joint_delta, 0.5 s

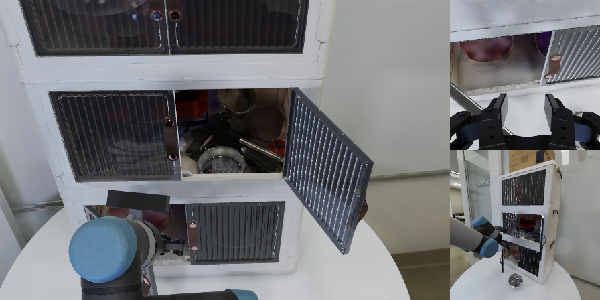R joints -186 -66 108 -169 -97 9, 700 28 252, 59 -18 -79, -30 -95 -1, 39. Camera 167 -9 947, 73 -13 -67, -18 -98 -1

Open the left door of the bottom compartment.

R527481529492487518501
